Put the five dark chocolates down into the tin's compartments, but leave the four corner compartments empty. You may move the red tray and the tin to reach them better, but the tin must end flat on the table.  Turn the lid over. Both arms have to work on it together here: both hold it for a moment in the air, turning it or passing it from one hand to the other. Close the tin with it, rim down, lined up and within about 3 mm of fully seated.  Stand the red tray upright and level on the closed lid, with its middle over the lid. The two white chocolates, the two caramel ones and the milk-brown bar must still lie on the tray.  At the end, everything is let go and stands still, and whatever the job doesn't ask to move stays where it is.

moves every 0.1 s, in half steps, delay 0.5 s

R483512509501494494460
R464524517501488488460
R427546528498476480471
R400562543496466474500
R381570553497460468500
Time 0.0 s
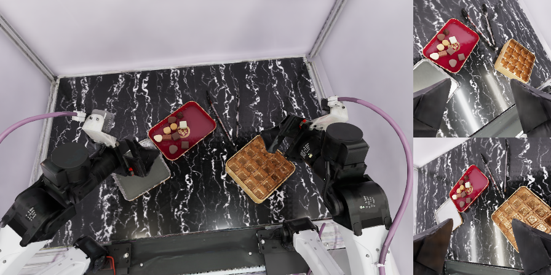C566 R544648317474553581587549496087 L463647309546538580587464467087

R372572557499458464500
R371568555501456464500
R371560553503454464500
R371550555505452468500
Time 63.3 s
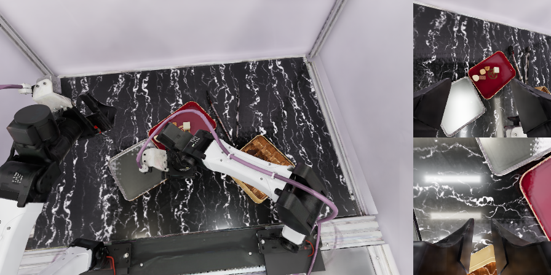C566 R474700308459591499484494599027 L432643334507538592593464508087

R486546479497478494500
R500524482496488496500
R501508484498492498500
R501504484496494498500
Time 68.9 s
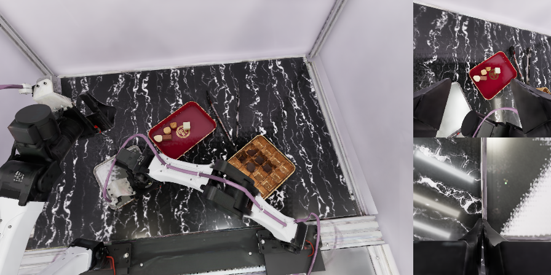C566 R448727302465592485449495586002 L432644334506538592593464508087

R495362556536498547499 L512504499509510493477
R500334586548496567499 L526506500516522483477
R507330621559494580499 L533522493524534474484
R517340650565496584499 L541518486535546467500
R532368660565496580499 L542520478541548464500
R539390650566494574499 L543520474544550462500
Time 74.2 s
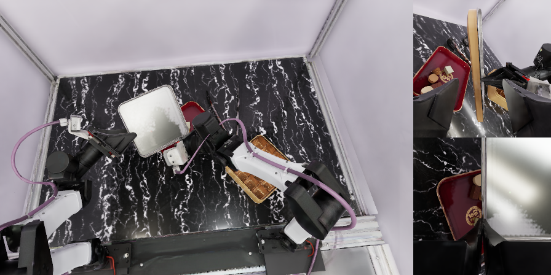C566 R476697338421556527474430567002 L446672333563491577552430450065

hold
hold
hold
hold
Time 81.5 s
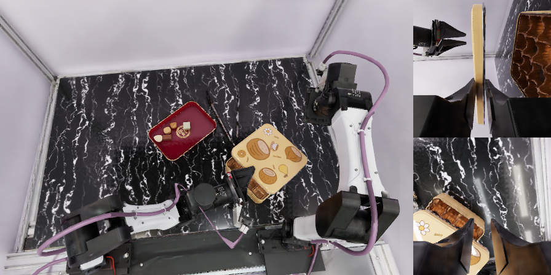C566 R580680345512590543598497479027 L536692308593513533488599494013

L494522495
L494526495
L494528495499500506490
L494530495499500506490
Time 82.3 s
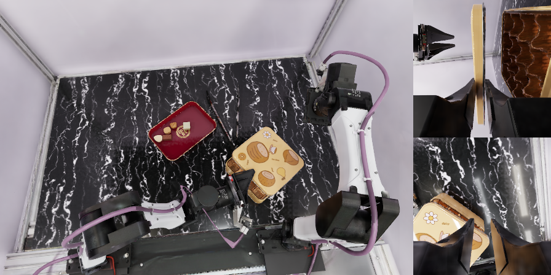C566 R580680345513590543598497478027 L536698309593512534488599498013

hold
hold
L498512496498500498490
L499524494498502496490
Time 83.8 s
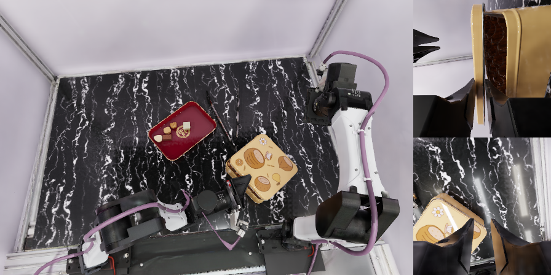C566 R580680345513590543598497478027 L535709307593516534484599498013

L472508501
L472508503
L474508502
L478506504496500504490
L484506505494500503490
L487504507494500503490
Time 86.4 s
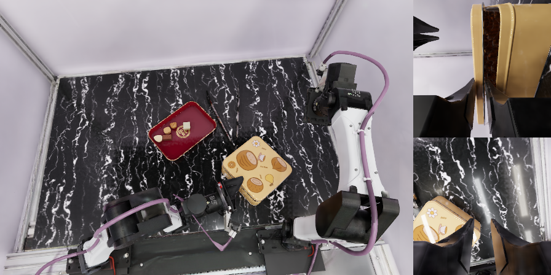C566 R580680345513589543598497478027 L530712306594509534493600493013

L500504498
L500504500
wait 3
L500502500498500502514
L500502500498500502509
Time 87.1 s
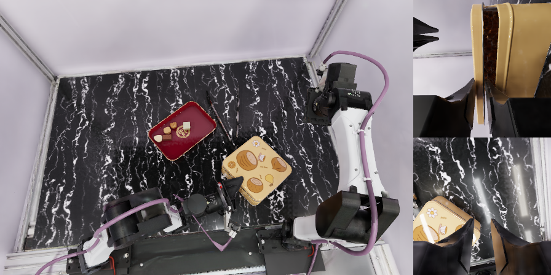C566 R580680345513589543598497478027 L530712306594509534492600494013

L500500500498500500508
hold
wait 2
L489496489
L476492480500500496500
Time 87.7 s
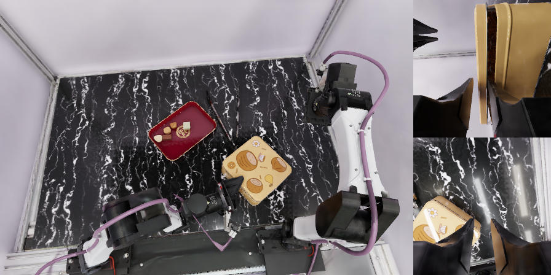C566 R580680345513589543598497478027 L530713306593511534491599494021

L463490469
L457488462
L461488464
L469482465504500496500
L490454479509498487500
L501436494512498481500
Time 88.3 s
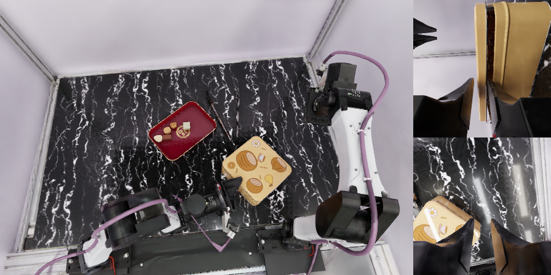C566 R580680345513589543598497478027 L526713305593511534491599493020

L508432501512496479500
L508436503512496481500
L508438503514496481500
L508440503514498481500
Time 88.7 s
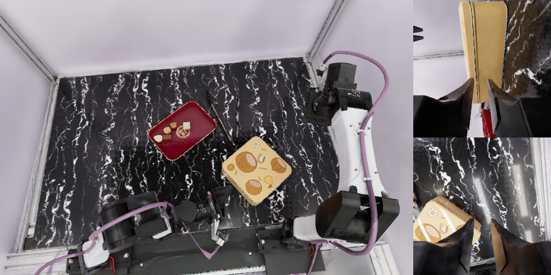C566 R580680345513589543598497478027 L519720299593521531482598488020

L508444501512498483500
L506452503511498485500
L504464502509498489500
L504478500507500493500
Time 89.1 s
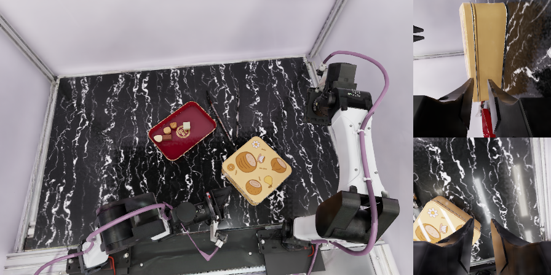C566 R580680345513589543598497478027 L519719299593519532484598488020

L502492500
hold
hold
L500506500
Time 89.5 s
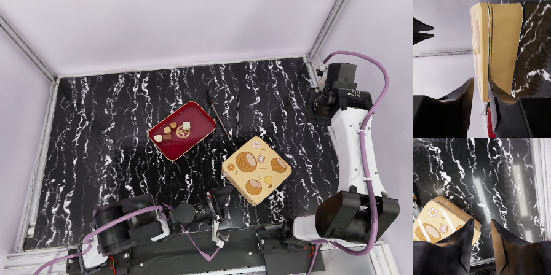C566 R580680345513589543598497478027 L520713299593512534490599491020

L500506500
L500506500
L500506500
L500506502
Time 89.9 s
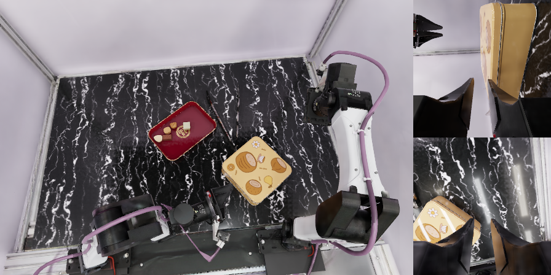C566 R580680345513589543598497478027 L521711299594510534492599493020

L500506502
L500506502
L500506502
L500506502
L500506502
L500506500
L500506500
R476506500501510506500 L489492491498500504500
R450514499503522512500 L477478484497498508500
R404524497504534520500 L459454468495498512500
R370526494506542525500 L448428453495500514500
R352522493508548525500 L445414445495504512500
R348522492510552527500 L441422446495506514500
R350522492510554525500 L440442450492506517500
R352526493510554527500 L440460452492506521500
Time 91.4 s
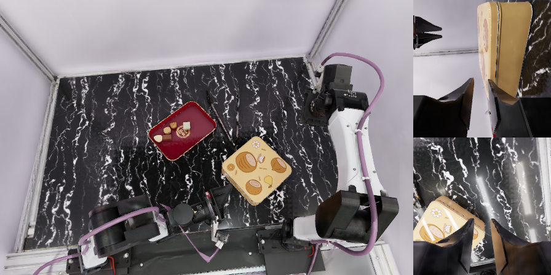C566 R574683344511591541596501474027 L518709298593513534489599492020

R352526497510554527500 L446466453492508523500
R352534499508554527500 L448468453492508521500
R351546503504554524500 L454460458492508517500
R351554503502552524500 L463442461495506510500
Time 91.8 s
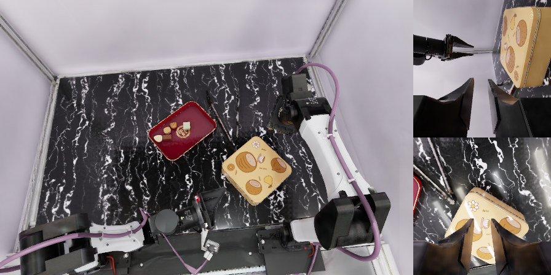C566 R548689341506592539591511460027 L511687290595508531493600495020

R353558507504550524500 L477438470498506504500
R350552517508548525500 L484442476498504500500
R363554528512542523500 L493476487
R376558537512534519500 L499496494497500506500
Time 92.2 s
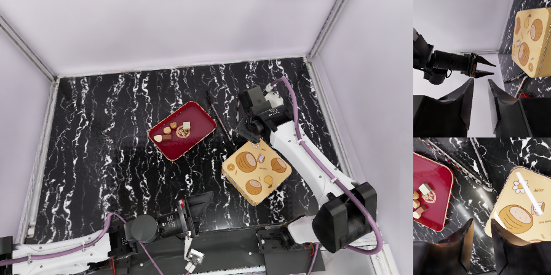C566 R522693338501591541581524446027 L502674283595510528491599494020

R422556537511526513500 L502502498
R454548538509520507500 L504498498
R479522532510516505500 L504492498
R490504525510512501500 L504490498
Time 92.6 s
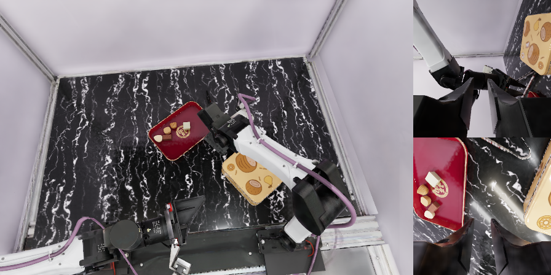C566 R498705335499593538568528433027 L498664279596508525493600495020

R496498518508508499500 L504488500
R501500514506506497500 L504490500
R501500512505504494500 L504496500
R503502510505504494500 L502504500
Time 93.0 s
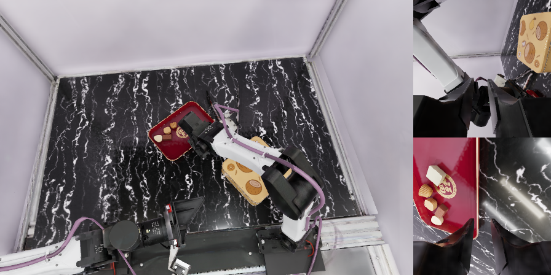C566 R488715338497592538561532427027 L498665279596511525490599495020

R501500508505504494500 L502506500
R499498506
R498496504
hold
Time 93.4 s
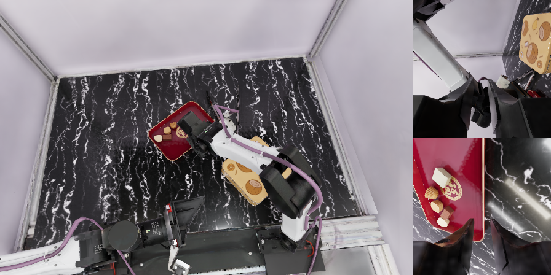C566 R488715339496591540559535427027 L498663279596509525492600495020

R502502496
R503504494
R503504494
R502502496
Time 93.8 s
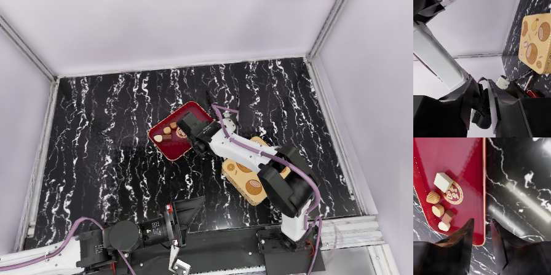C566 R488715341498590543558536427027 L498664279596510525491599494020

hold
hold
hold
hold
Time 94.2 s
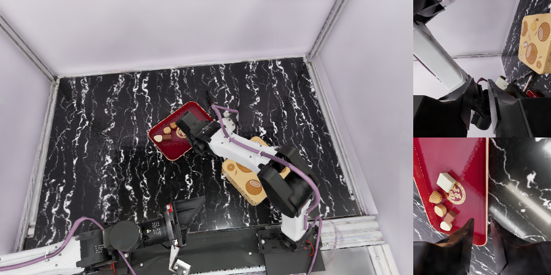C566 R488714341499590543558535427027 L499664279596510525491599494020

R498510504
R495522508
R495532510
R493536513
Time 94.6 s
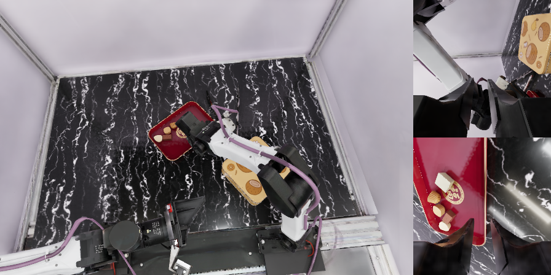C566 R488715340499591542558535426027 L499664279596510525491599494020

R490534517
R490536519
R493540515
R495542514
R497528510
R501518506
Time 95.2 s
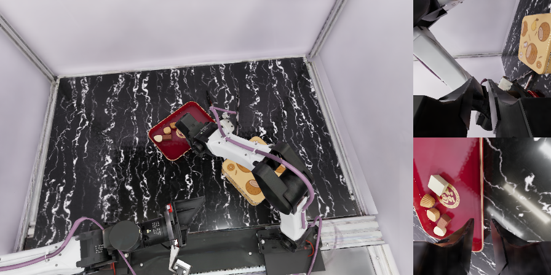C566 R487720341500591541558533426027 L499664279596510525491599494020

R504512502
R506510501
R508512501
R508510499
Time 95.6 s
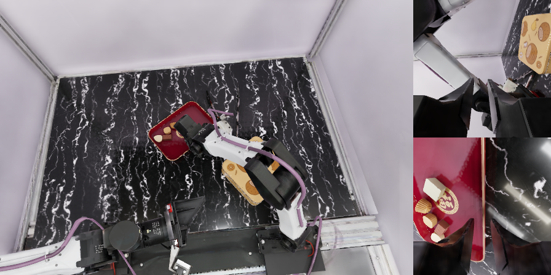C566 R485725343500591542558534426027 L499664279596510525491599494020

R504506498
hold
hold
hold
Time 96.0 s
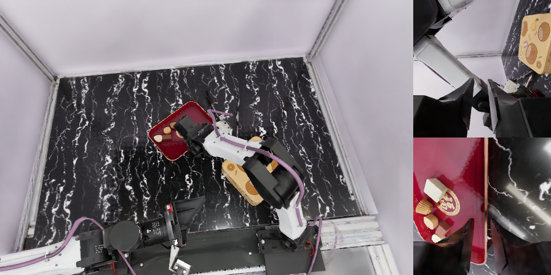C566 R485725343499591542558535426027 L499664279596510525491599494020

hold
hold
hold
R498498498498500500473
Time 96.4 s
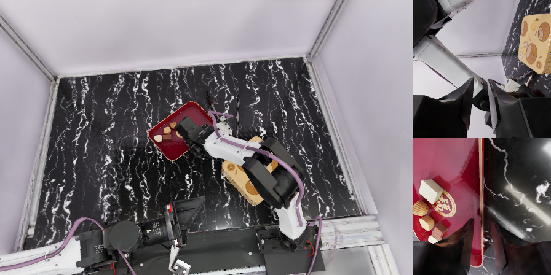C566 R486726343499590543558535427027 L499664279596510525491599494020

R500498498498500500473
R500498500498500500484
hold
hold
hold
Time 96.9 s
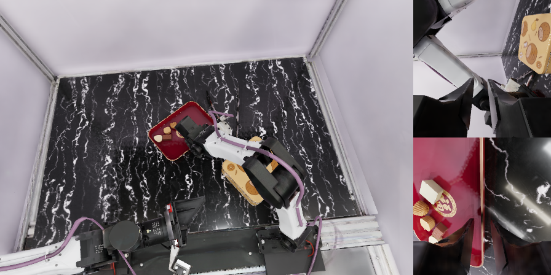C566 R486726343499591542559535427017 L499664279596510525491599494020

R502486496
R505474494496500498497
R502458496
R500442498
R500430498500488500497
R498418498504476502497
R508398499506462503497
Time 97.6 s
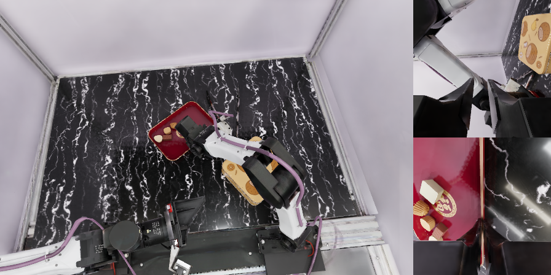C566 R486726343499591542559535427004 L499664279596510525491599494020

R514380499509452507497
R524370502513446511497
R532372503515446513497
R545390494513444513497
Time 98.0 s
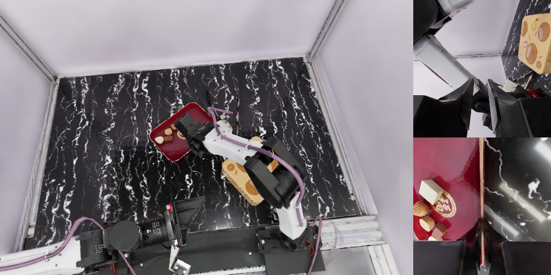C566 R488724341502593537563527427004 L499664279596510525491599494020

R556412485509444509497
R560430477507442509497
R562436478507442509497
R562438478509440511497
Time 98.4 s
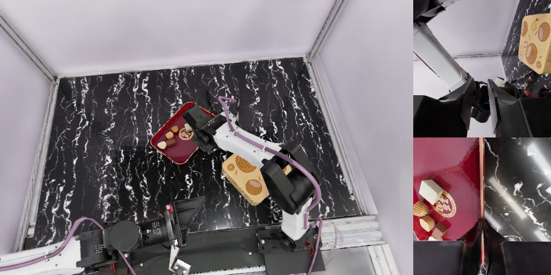C566 R494711340494593535577527442004 L499664279596510525491599494020

R560438477511440511497
R562444476511438511497
R563450472511438511497
R565458470511438511497
